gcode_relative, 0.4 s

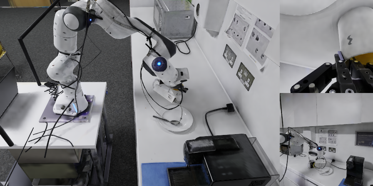R 660 -93 85, 47 39 -79, -64 77 0, 9. Camera 409 -950 819, 1 75 -66, 100 -1 0

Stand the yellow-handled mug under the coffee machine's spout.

G91 G1 X1.9 Y-3.2 Z25.2 A-0.1 B0.0 C-0.1 S0.0
